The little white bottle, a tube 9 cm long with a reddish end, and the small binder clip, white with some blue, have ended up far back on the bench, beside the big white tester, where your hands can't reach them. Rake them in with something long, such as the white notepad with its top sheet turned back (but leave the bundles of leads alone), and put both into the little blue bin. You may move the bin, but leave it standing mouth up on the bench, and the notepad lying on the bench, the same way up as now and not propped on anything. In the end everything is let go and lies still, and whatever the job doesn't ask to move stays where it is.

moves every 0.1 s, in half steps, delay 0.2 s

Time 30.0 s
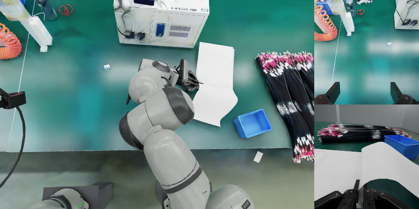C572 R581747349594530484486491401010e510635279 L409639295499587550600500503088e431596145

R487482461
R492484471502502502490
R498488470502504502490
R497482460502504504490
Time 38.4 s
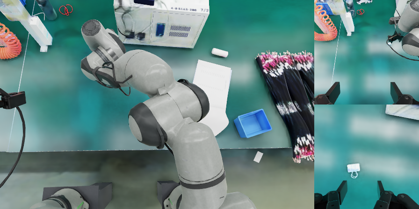C572 R456742376504599515598494517057e519625281 L409639295499587550600500503088e431596145

R489504509494496504500
R488504507496494504500
R484502505496494504500
R484502505496496504500
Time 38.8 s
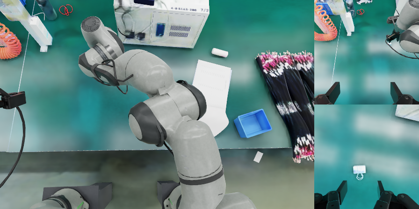C572 R453742378500599512598497521057e519629282 L409639295499587550600500503088e431596145

R490502505496498504500
R496500502
hold
hold
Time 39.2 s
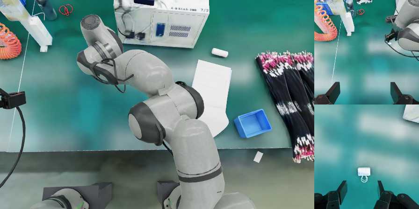C572 R451743378498599511597499524057e518632283 L409639295499587550600500503088e431596145

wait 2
R500522504
R499544508
R497560510
R495558512
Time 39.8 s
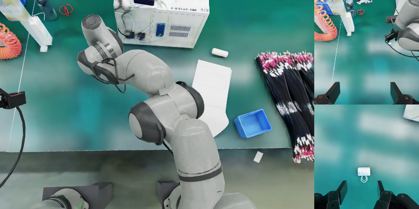C572 R451747379498600510597500523057e518635283 L409639295499587550600500503088e431596145

R495550512
R497550512
R499536508
R498518506
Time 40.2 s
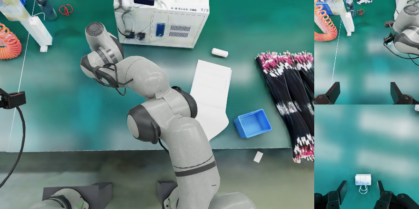C572 R450758380497599510597501523057e517645284 L409639295499587550600500503088e431596145

R498500504500498498460
R500502502500500498460
R500504502500500500460
R500502502502500500460
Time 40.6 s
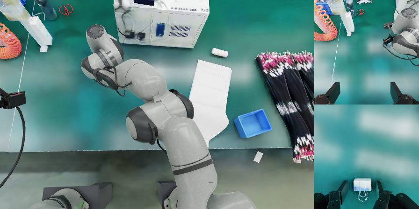C572 R450761380498600509597500524044e516649284 L409639295499587550600500503088e431596145

R500500502502500500466
R500500502500500500468
R500500500500500500468
R500500502500500500468
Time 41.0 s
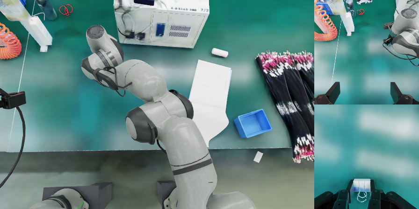C572 R450761381497599510597500524031e516649284 L409639295499587550600500503088e431596145

R502472496
R503444492
R514422473
R523428458
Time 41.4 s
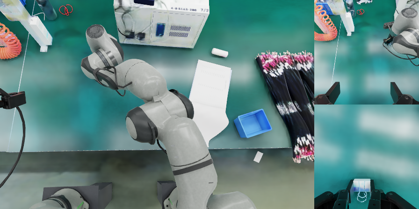C572 R450756381497599510597500524031e517644283 L409639295499587550600500503088e431596145

R526444450
R527450456
R516470473
R505492490
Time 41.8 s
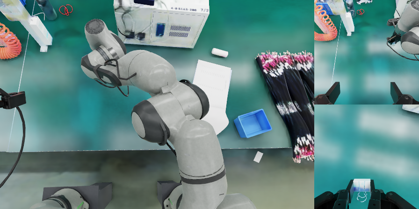C572 R455742373498599510597500524031e521626282 L409639295499587550600500503088e431596145

R498508500
R496506502
R498496502
hold
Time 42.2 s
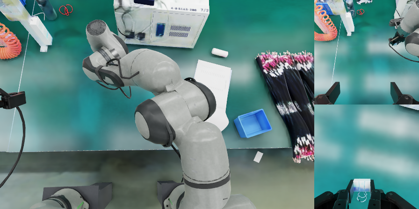C572 R456742371497599510597500524031e523621281 L409639295499587550600500503088e431596145

hold
hold
hold
R508500503500504500490e502498500
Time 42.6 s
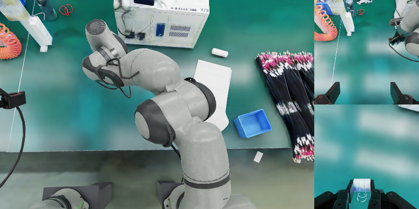C572 R456741371497599510597500524031e523621281 L409639295499587550600500503088e431596145

R535500511500514500490e512494503
R572498523498526500490e528486504
R611496532498538502490e547478506
R641494535498550502490e559470506
R667496531498560502490e566464501
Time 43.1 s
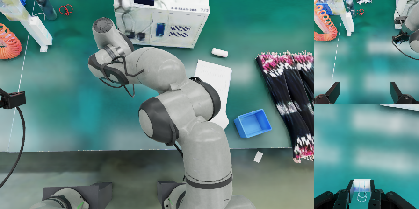C572 R469741376499600509600500505031e529619282 L409639295499587550600500503088e431596145

R692494523496568502490e574462496
R714492514496576504490e581456490
R733490498498584504490e587454483
R743490479498590504490e588452473
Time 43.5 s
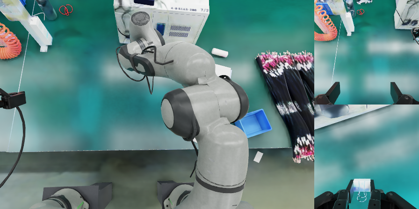C572 R509740382502600506589501455031e544612281 L409639295499587550600500503088e431596145

R747490457498594502490e588452465
R748488435498598504490e585452457
R742488413500600504490e580452450
R730488392500600504490e572452442
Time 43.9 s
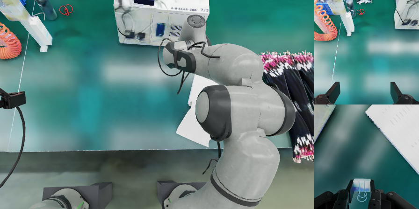C572 R562738374504600502538501407031e562603275 L409639295499587550600500503088e431596145

R713488377500600502490e564456439
R692488367500598502490e555460438
R670488359500592502490e547462434
R645488356502586502490e539464435
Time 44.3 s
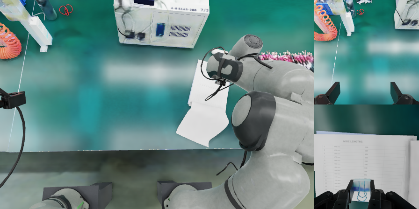C572 R609736349502600499463500407031e577594263 L409639295499587550600500503088e431596145

R620488362502580502490e529468440
R595490372502570502490e520472446
R572492390502560502490e513478455
R553494410502550500490e509482463
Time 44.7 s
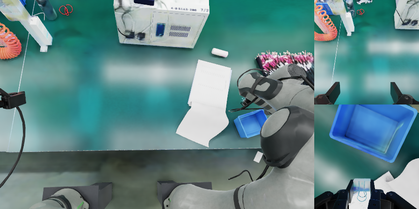C572 R637734319500600499417499444031e584588251 L409639295499587550600500503088e431596145

R535496433500536500490e504488474
R519496464500518500490e501494486
R505498492502506500490e500498496
hold
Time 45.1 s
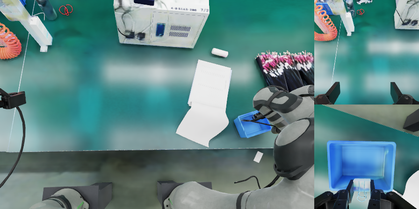C572 R645733304500600499405499469031e586585245 L409639295499587550600500503088e431596145

hold
hold
hold
hold
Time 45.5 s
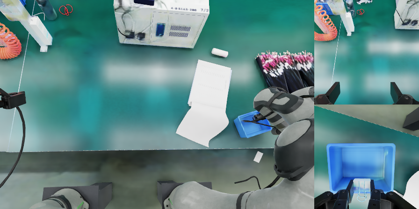C572 R645733305500600499405499469031e586585245 L409639295499587550600500503088e431596145

hold
hold
R504520500
R508542501
R510560503
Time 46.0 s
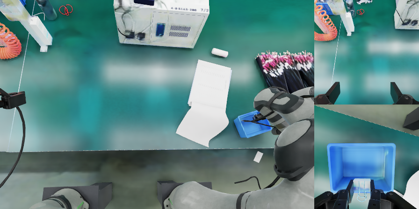C572 R645733304500600500405499469031e587586246 L409639295499587550600500503088e431596145

R510560505
R506554504
R502552502
R502556502
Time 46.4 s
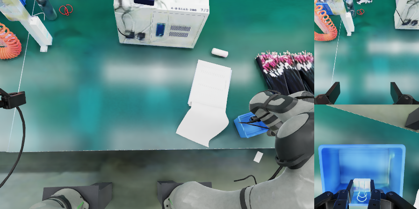C572 R646745305500600500405499469031e592592250 L409639295499587550600500503088e431596145

R502554504
R504536504
R502520504
R502504504498500500516
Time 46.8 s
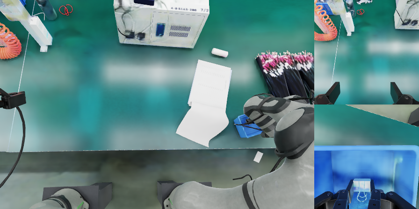C572 R646756304500600500405500469031e596597254 L409639295499587550600500503088e431596145

R500504502498500500516
R500504502498500500516
R500504500500500500509
R502472502
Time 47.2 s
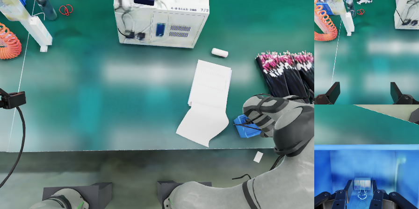C572 R646756305499600499405499469047e596598254 L409639295499587550600500503088e431596145

R502442502
R498414498
R496412496
R498424496
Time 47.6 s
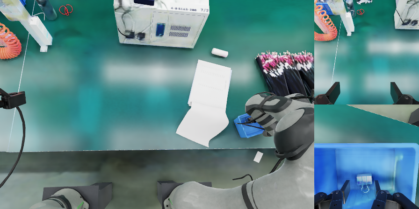C572 R647746305500600500405500469047e593593251 L409639295499587550600500503088e431596145

R498430498
R498462498
R498490498
R500510498
